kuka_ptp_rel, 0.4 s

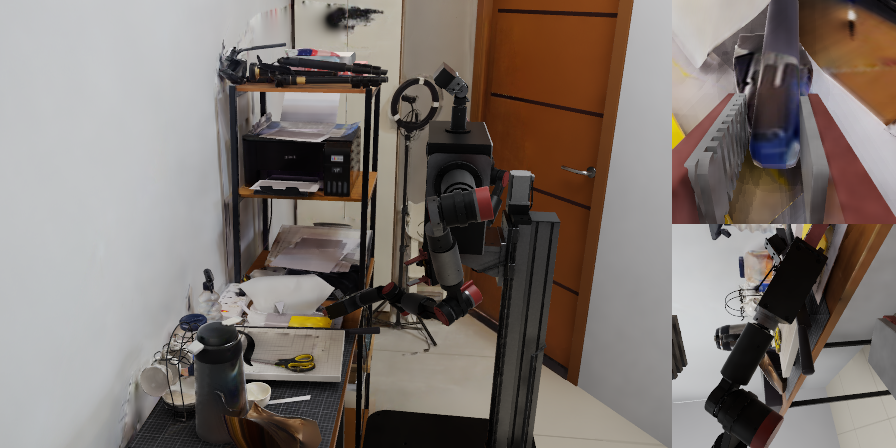R joints 63 -50 -140 -92 39 -41 64, 115 -196 120, 80 57 -17, -14 -10 -98, 70. L joints -76 -112 144 -62 76 29 -62, 369 -95 15, 69 -48 -54, -58 -82 -1, 19. Camera 84 1768 1005, 13 -93 -34, -99 -14 0

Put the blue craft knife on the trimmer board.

L: PTP_REL {A1 0.81, A2 -0.04, A3 0.42, A4 -0.90, A5 -0.17, A6 0.47, A7 0.55}
L: GRIP(0.0)
